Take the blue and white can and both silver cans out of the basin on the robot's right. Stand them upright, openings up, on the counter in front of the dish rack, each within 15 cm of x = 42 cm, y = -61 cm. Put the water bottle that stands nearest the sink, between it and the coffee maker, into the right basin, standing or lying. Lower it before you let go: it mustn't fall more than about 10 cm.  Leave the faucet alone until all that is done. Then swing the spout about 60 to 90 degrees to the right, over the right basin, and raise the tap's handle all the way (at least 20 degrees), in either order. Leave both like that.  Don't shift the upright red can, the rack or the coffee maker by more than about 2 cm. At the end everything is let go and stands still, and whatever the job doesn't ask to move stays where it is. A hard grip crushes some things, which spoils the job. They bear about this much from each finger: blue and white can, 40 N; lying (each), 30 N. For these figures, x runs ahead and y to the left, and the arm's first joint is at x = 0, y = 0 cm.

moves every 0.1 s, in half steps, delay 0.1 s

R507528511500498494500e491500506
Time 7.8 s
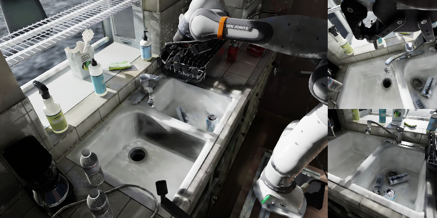C543 R502638475455589505441475423087e620591392

R528600536503490472500e467500527
R567700570504478443500e433504556
R619796598503462415500e399512589
R598740581499468430500e412512578
R638768581492458419500e396526594
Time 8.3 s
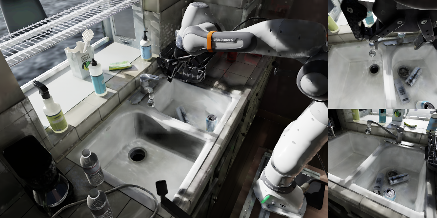C543 R512666483480598504445492417087e613592398

R600668553494468444500e428522565
R655700552488456427500e416534578
R701718547478446413500e407550591
R665666533481456431500e429540571
R674666529474456430500e425552578
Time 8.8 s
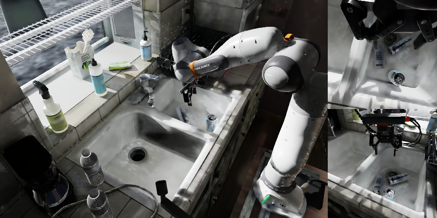C543 R536704493522598499466507406087e598596411

R662634522472458437500e433554570
R638596517474464447500e448544554
R587552511484478467500e467530535
R542514510490488484500
R515488509496494493500
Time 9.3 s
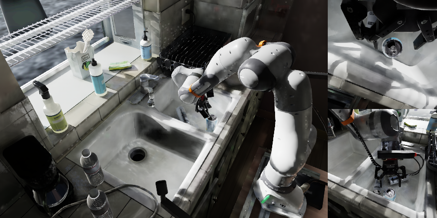C543 R565733496558581495491500400087e585605424

R506476509
R506476509
R506478507
R505482505
R503488503
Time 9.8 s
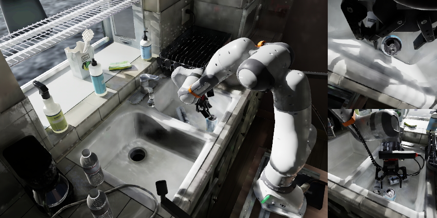C543 R566732496560580495493499400087e585606424

R502494501
hold
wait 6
R502530493
R506552490
R506558490
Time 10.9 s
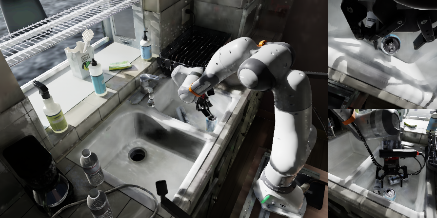C543 R566731497560580495493499400087e585606424

R502566493
R500562498
R498558500
R499550502
R499540502
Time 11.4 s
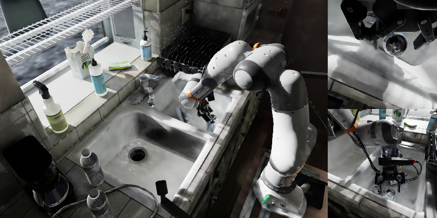C543 R568740495561579494494497400087e582608427

R497536503
R497532503
R497532503505502503500
R497532503
R497530503504502501500
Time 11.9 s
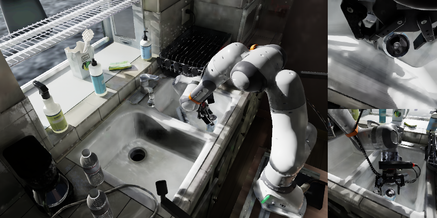C543 R568744495561579494494497400087e581610428

R497530503504502501500
R497524503507502502500
R495520503507504502500
R495516503507504502500
R495514503505504503500
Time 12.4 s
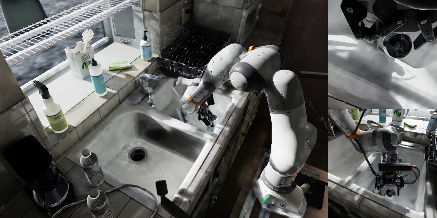C543 R569747495561579494494497400087e580611429

R495514503505502503460
R495514503505502503460
R496512501505502503460
R498510500502502501470
R500504500502500500479
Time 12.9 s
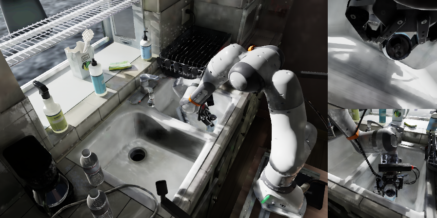C543 R568748495560580495493499400063e580612429

R500504498500500500485
R500504498500500500485
R500504498500500500485
R500504498
R500504498
R500504498
R500504498
R500504498
R500504498
R500504498
R500504498
R500504498
R500504498
R500504498
R500504498
R500476500
R500448502
R500400516501498504490
R500356527500496506490
R508322541498492507490
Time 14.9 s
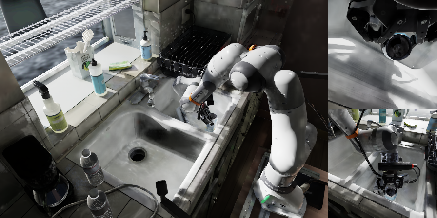C543 R567744497560580496493500400060e581610428

R510354531497492505490
R517354535495490505490
R526358537493484504490
R534346547490480502490
R545338557486474503490
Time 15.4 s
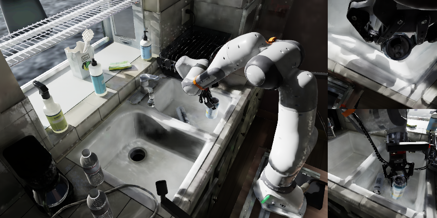C543 R568722504556583499497501400060e590602422

R553336563484472504490
R561350571485468506490
R564366577485466506490
R562400575486470503490
R558426574488474501490
